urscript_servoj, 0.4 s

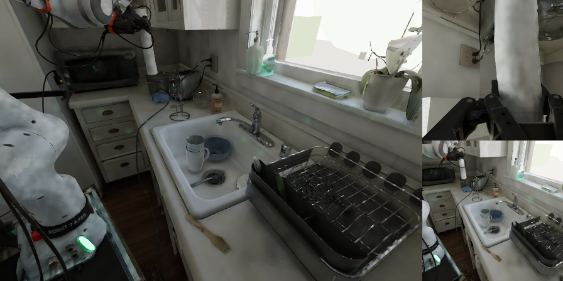R joints -30 -19 64 -115 12 163 6, 553 433 463, 75 37 -55, -45 89 -1, 44. Camera 65 -525 501, 58 61 -54, 72 -69 0
servoj([-0.5165, -0.3248, 1.1161, -2.0116, 0.2120, 2.8459, 0.1112])
rq_move(127)

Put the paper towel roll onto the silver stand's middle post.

servoj([-0.7892, -0.1477, 1.3144, -1.8157, 0.0140, 2.7676, 0.1845])
rq_move(129)
